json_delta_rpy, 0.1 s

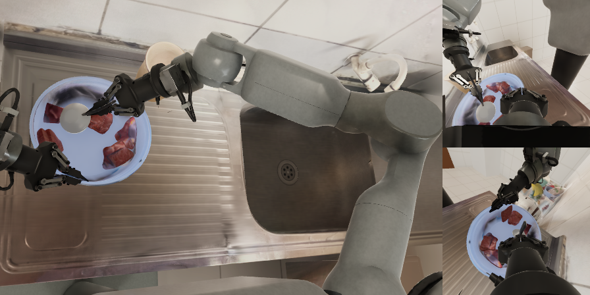R 433 86 210, -17 64 -75, 79 55 29, 6. L 285 95 209, -16 -81 -57, -95 29 -14, 5. Camera 139 213 1020, 25 -46 -85, -7 -89 46

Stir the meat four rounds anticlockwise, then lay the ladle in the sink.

{"right": {"position": {"x": -4.4, "y": 4.1, "z": 0.4}, "rotation": {"roll": -0.7, "pitch": 1.2, "yaw": -0.1}, "grip": 0.00}, "left": {"position": {"x": -0.3, "y": -0.1, "z": -0.2}, "grip": 0.00}}
